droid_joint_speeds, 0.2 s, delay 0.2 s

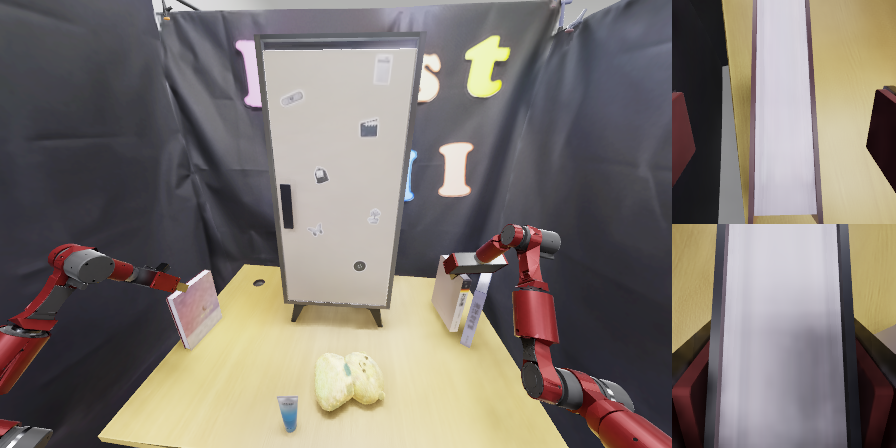R joints 156 -80 -80 -64 4 99 -16, 754 -436 255, 55 2 -84, 5 -100 1, 30. L joints -123 -61 102 -107 -36 90 -7, 675 522 265, 62 -17 -77, -26 -97 0, 64. Torso joints 565. Base. Camera 82 2 755, 91 0 -41, 0 -100 1

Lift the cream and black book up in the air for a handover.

[0.00, 0.00, 0.00, 0.00, 0.00, 0.00, 0.00, 1.00, 0.00, 0.00, 0.00, 0.00, 0.00, 0.00, 0.00, 0.31, 0.000, 0.000, 0.000, 0.00]
